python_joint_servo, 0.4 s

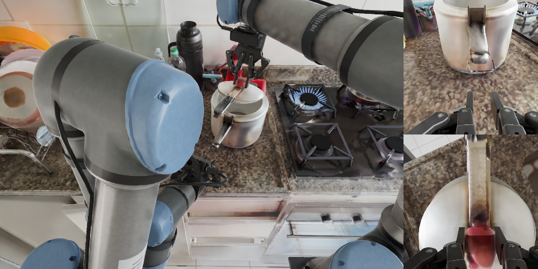R joints -64 -109 -80 -94 107 228, 538 -107 244, -31 16 -94, 43 90 1, 34. L joints -120 -119 -160 71 94 -3, 312 -4 122, 80 -38 -47, -43 -90 0, 21. Camera -108 1 761, 64 2 -77, 2 -100 -1
right.servo_j([-1.121, -1.909, -1.396, -1.634, 1.862, 3.985])
right.gripper.move(0.034)
left.servo_j([-2.086, -2.081, -2.796, 1.243, 1.639, -0.052])
left.gripper.move(0.021)

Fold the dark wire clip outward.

right.servo_j([-1.127, -1.929, -1.429, -1.584, 1.861, 3.979])
right.gripper.move(0.000)
